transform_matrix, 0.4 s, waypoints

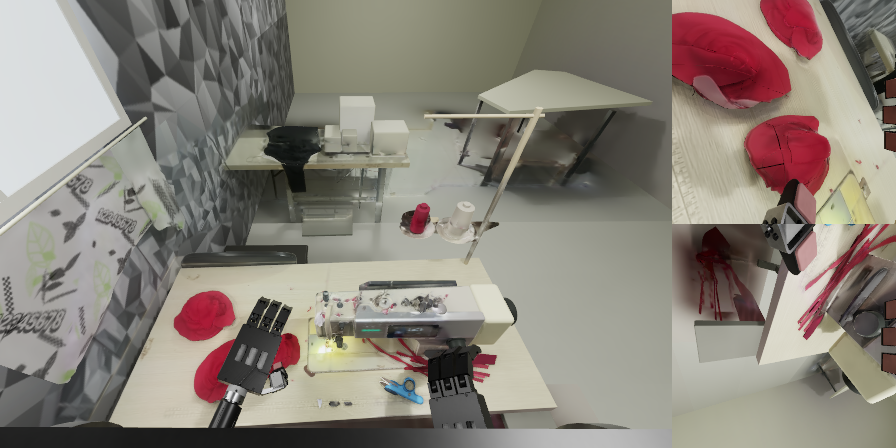R 288 -293 106, 61 29 -73, 67 -69 29, 106, tips -34 87 165, 41 198 217, 36 224 192, 34 245 163. L 438 186 70, 37 -75 -54, -87 -48 7, 113, tips -31 -93 162, 45 -213 209, 41 -240 184, 39 -257 151. Base. Camera 107 0 884, 73 1 -68, 0 -100 -1
right matrix: 0.423 0.666 0.614 0.288 0.666 -0.688 0.288 -0.293 0.615 0.287 -0.735 0.106; gripper: 0.106; thumb: -0.034 0.087 0.165; index: 0.041 0.198 0.217; middle: 0.036 0.224 0.192; ring: 0.034 0.245 0.163
left matrix: 0.315 -0.873 0.373 0.438 -0.445 -0.483 -0.754 0.186 0.838 0.071 -0.541 0.070; gripper: 0.113; thumb: -0.031 -0.093 0.162; index: 0.045 -0.213 0.209; middle: 0.041 -0.240 0.184; ring: 0.039 -0.257 0.151
base: 0.000 0.000 0.000

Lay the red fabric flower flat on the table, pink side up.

right matrix: 0.424 0.666 0.615 0.288 0.666 -0.689 0.287 -0.293 0.615 0.287 -0.735 0.106; thumb: -0.033 0.087 0.165; index: 0.041 0.197 0.216; ring: 0.033 0.245 0.163
left matrix: 0.476 -0.820 0.318 0.414 -0.364 -0.512 -0.778 0.190 0.801 0.254 -0.542 0.054; thumb: -0.031 -0.094 0.162; middle: 0.041 -0.239 0.184; ring: 0.038 -0.257 0.151
